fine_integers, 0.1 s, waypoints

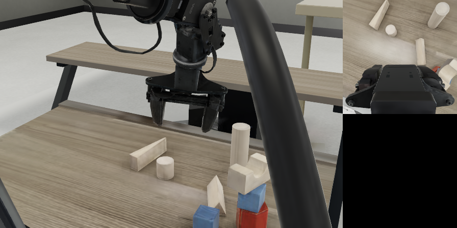R 273 -6 157, 28 20 -94, 36 -93 -10, 52. Camera -190 -231 378, 82 43 -39, 46 -89 0
27342,-557,15711,-29043,-5122,-4734,5160

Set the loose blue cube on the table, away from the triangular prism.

25878,-2645,12613,-30252,-3840,-2644,5160
